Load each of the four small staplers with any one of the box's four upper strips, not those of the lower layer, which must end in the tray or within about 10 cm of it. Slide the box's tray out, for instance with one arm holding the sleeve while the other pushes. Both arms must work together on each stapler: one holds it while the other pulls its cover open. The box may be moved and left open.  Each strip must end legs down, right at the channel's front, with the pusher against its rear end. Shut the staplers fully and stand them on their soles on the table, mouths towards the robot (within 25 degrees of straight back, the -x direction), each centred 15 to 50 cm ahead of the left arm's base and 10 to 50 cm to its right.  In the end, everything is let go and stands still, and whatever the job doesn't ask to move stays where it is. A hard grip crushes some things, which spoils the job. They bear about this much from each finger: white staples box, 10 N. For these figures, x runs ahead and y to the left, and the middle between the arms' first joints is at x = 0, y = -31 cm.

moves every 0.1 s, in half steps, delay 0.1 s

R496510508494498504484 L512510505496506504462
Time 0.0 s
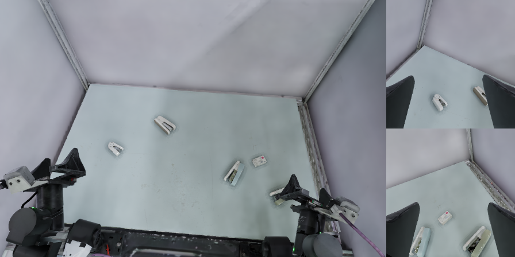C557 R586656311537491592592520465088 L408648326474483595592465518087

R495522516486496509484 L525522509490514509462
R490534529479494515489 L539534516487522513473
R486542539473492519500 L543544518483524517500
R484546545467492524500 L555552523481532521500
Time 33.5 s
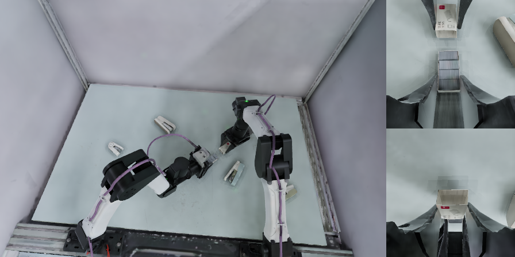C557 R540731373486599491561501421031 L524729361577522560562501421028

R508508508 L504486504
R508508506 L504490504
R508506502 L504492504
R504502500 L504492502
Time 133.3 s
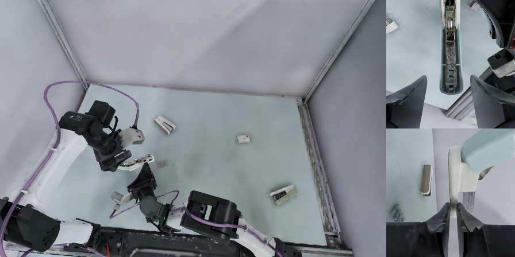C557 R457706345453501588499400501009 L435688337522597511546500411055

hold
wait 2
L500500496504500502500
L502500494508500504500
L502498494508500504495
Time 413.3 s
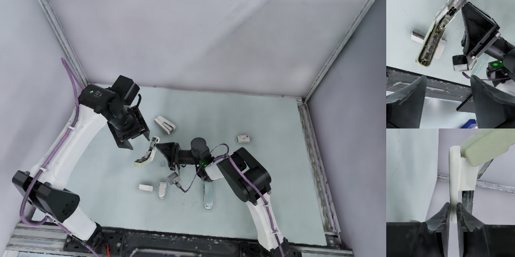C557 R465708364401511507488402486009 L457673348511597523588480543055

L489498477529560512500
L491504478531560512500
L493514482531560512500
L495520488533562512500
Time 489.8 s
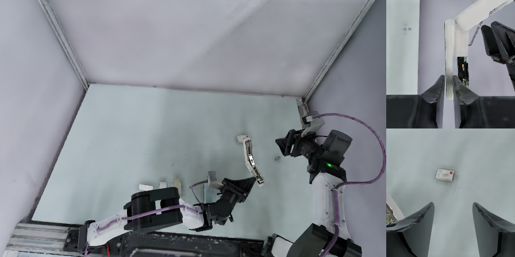C557 R586682362465535587594509534049 L559706333554498584499400499009

R533544512535488488500
R528544504528490491500
R530556500524492491500
R526556501525492489500
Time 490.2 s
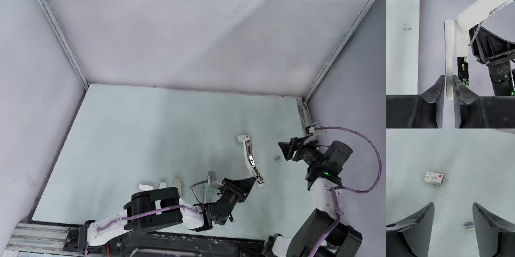C557 R591689364464526590593503536049 L559706333554498584499400499009

R520548499521492489500
R520564495518494491500
R520562495516494491500
R518558493516494493500
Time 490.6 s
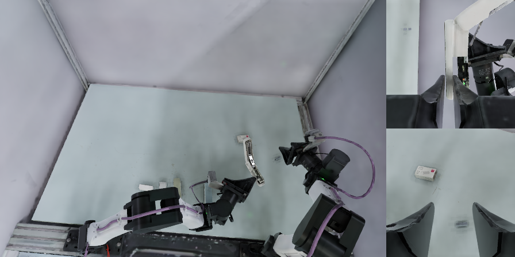C557 R595698364463521591593500538049 L559706333554498584499400499009

R517570489512494495500
R515570487514494495500
R511562487514492493500
R509560487512494495500
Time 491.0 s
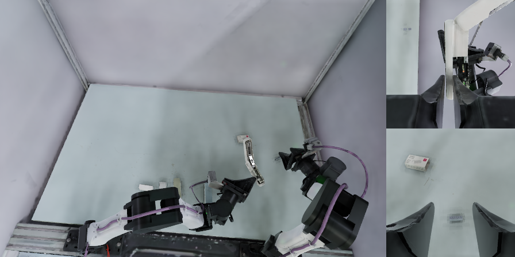C557 R598710364463519591592500538049 L559706333554498584499400499009

R507546490512494493500
R505540490512494493500
R503538486508494496500
R499528486508496496500
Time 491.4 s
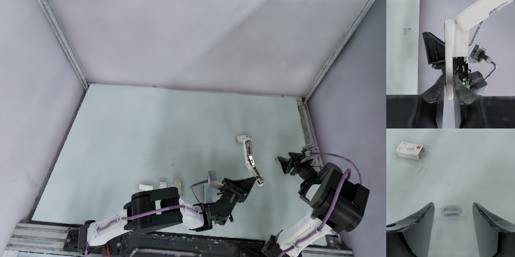C557 R600719364462517591592499539049 L559706333554498584499400499009

R497522484506496496500
R495518486504496496500
R493522484
R493526482
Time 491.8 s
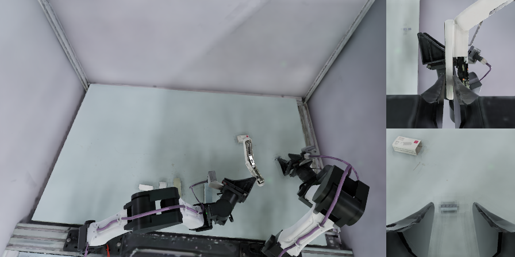C557 R601722364461516591592498540049 L559706333554498584499400499009

R495528482500498502500
R495528482
R495522482
R493514484
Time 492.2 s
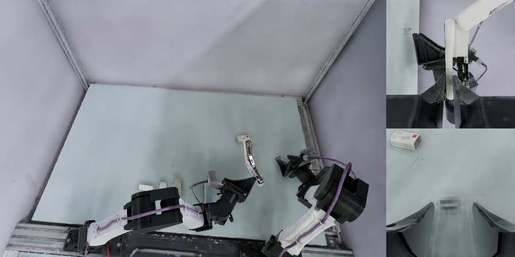C557 R601725364461517591592498540049 L559706333554498584499400499009

R491508484
R491506484
R491508484
R491510482
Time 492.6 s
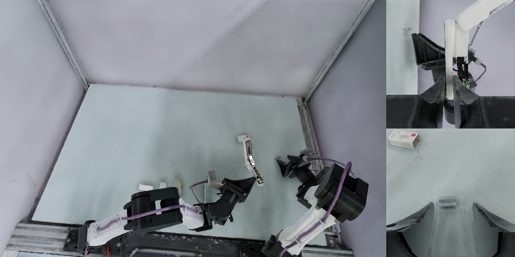C557 R601725364461516591592497540049 L559706333554498584499400499009

R491508484
R495506490
R498502496
hold
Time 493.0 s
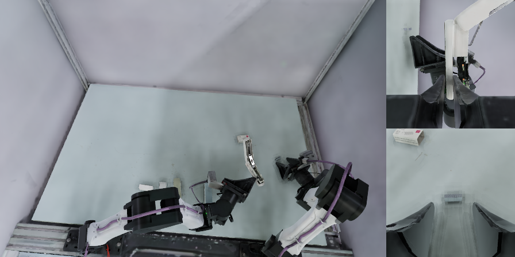C557 R600726362460516590591499540049 L559706333554498584499400499009

hold
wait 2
R498508506500498498500
R499514510
R499512512
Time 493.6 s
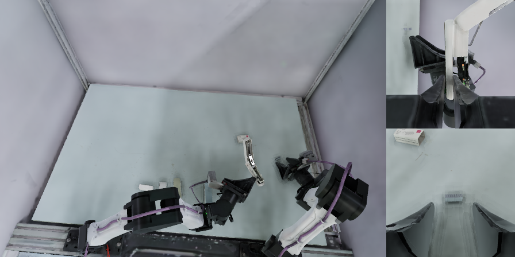C557 R600727361460516590591499541049 L559706333554498584499400499009

R501508514
R503500518504498496500
R503500522504496496500
R499502524504496496500
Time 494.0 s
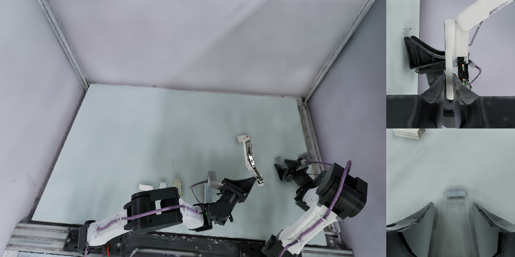C557 R600730361460517590591501541049 L559706333554498584499400499009

R497500524504494496500
R493500522504494496500
R493500520502494498500
R493500520
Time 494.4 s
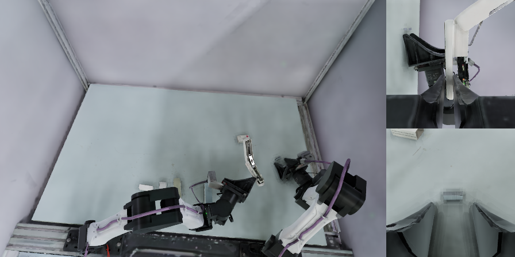C557 R600730363458516590591499542049 L559706333554498584499400499009

R495500516
R495500514
R497500512
R497500512
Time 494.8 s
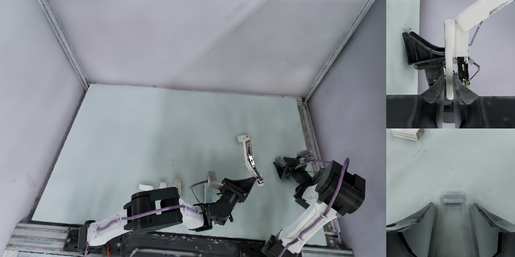C557 R599730364457516589590498543049 L559706333554498584499400499009

R497500512
R497500512
R499500510
R500500506
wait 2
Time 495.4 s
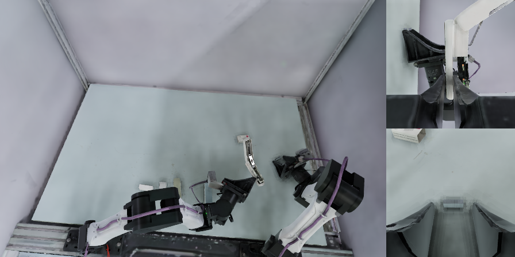C557 R599730365456516588589498545049 L559706333554498584499400499009

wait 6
R500500504
hold
hold
R500500500500500500460
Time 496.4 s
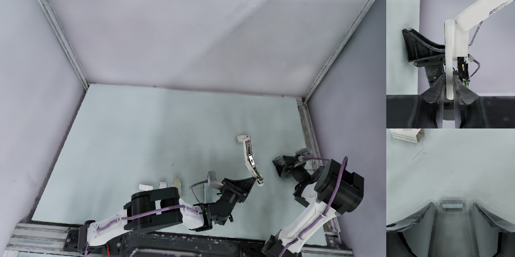C557 R599730366457516589590498544050 L559706333554498584499400499009

R500500498500500500460
R500500498500500500462
R500500498500500500477
R500500498500500500477
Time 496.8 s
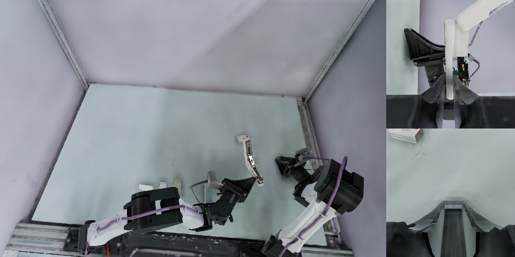C557 R599730366457516589590498544024 L559706333554498584499400499009

R500500498500500500477
R498494496498500502490
R496488494496500504490
R498476496498500502490
R500464498502500500490
R500466500
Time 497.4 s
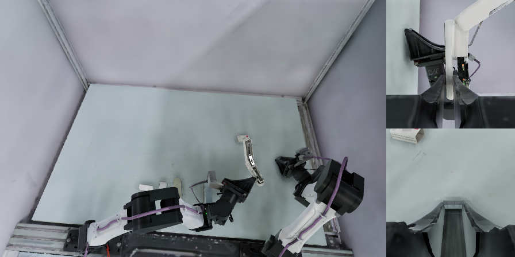C557 R599730366457517589590500544024 L559706333554498584499400499009

R500474500
R498486498
R498490496
R498490496
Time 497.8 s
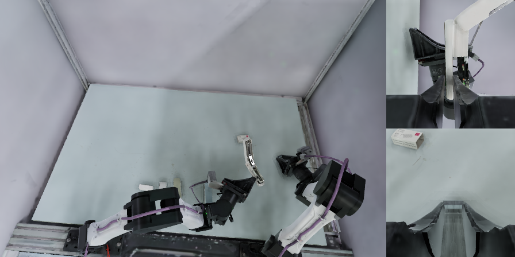C557 R599727366457516589590498544024 L559706333554498584499400499009

R498490496
R498490496
R498490498
R498494498
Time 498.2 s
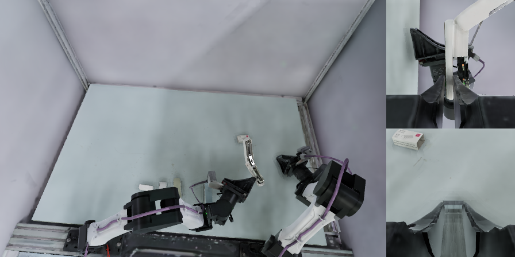C557 R599726366457516589590498544024 L559706333554498584499400499009

hold
hold
hold
hold
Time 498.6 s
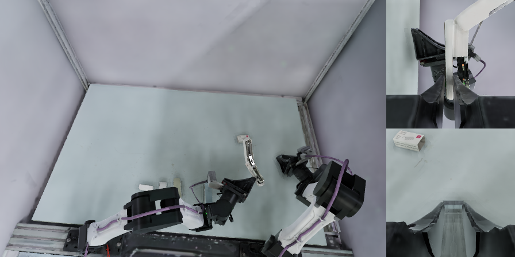C557 R599726366457516589590498543024 L559706333554498584499400499009

hold
R496494496492500504490
R494488492487502511490
R491484486477508519490
R491486482471514526490
R487496479462520532490
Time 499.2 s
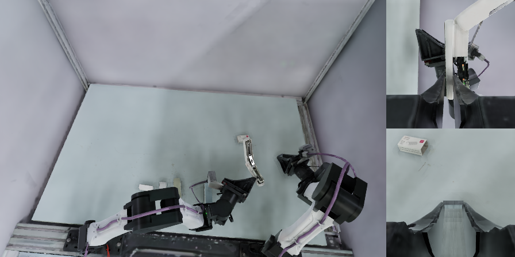C557 R598722365457518589590503543024 L559706333554499584499400499009

R481504475456522536490
R477502473452524537490
R474500471452524537490
R474496469450526537490
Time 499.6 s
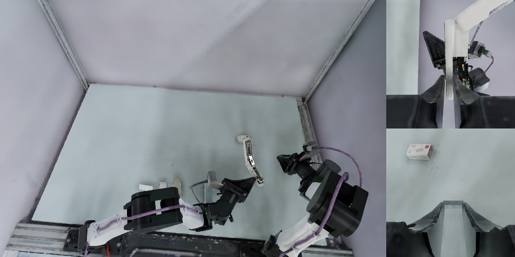C557 R596718362462525589592521533024 L559706333554499584499400499009

R474496469450526537490
R474494467448528537490
R476488469448528537490
R481478473448530533490
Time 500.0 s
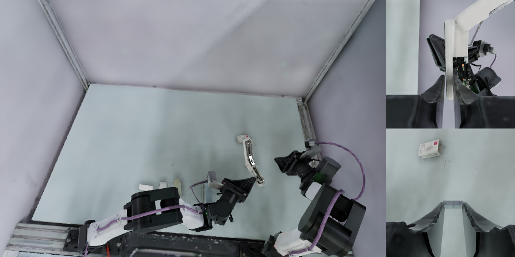C557 R592715357467537587590541517024 L559706333554499584499400499009

R481470475448530531490
R478466471448530531490
R478466467446532531490
R478464463443532529490
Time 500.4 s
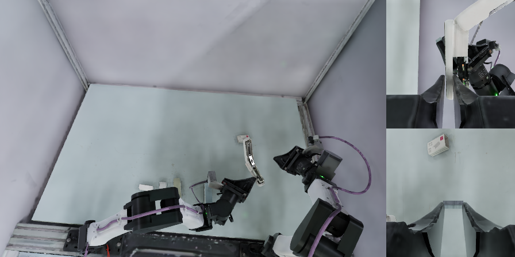C557 R588708354471550582584555497024 L559706333554498584499400499009

R478462463443532527490
R476458461443532523490
R476456457441532521490
R474454455441534519490
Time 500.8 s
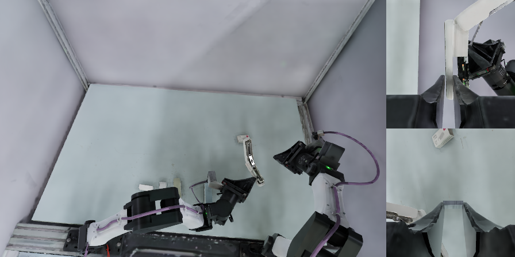C557 R585700350474564573575561473024 L559706333554499584499400499009

R475452453441534517490
R475454451441534515490
R477454449441534511490
R477460449438534507490
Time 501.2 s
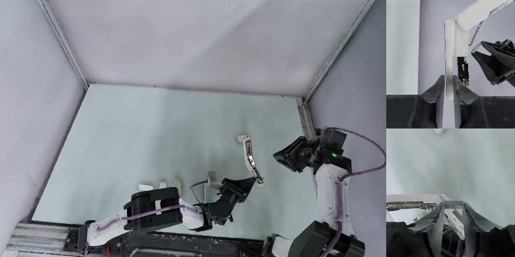C557 R581690346478577560565558450024 L559706333554499584499400499009

R477468449436534505490
R477480449434534502490
R481486447434536500490
R483496447435536491490
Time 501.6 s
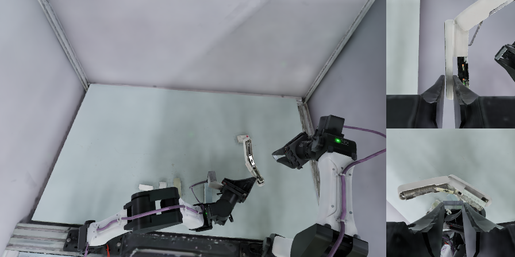C557 R576682342483588544555546430024 L559706333554499584499400499009

R487504447435538485490
R486524455441532481490
R486540463447528477490
R486554467455520476490
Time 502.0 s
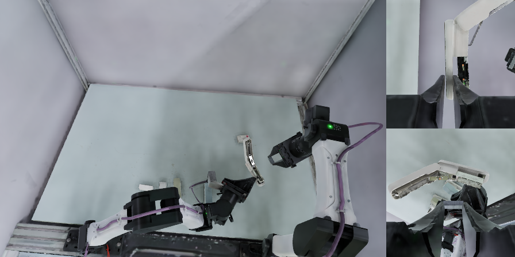C557 R571681337491597523546525415024 L559706333554499584499400499009

R491556472463514476490
R495554474467510478490
R503546478473508481490
R507542482477506485490
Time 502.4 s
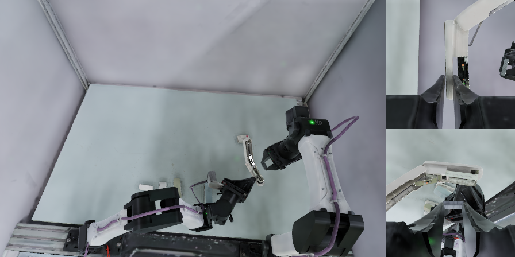C557 R567687334499599510543510410024 L559706333554499584499400499009

R509540483481504487490
R509538487483502489490
R506536492487498491490
R508530496489498491490
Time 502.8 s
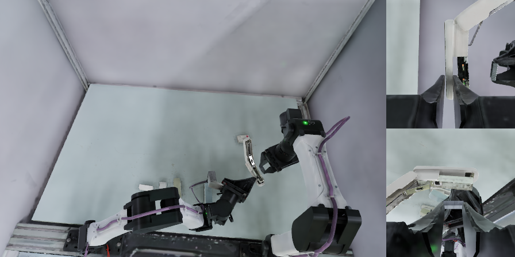C557 R567690333501600505541504409024 L559706333554499584499400499009

R508530494489498491490
R510530491489498491490
R509530489488498493490
R509526489488498493490
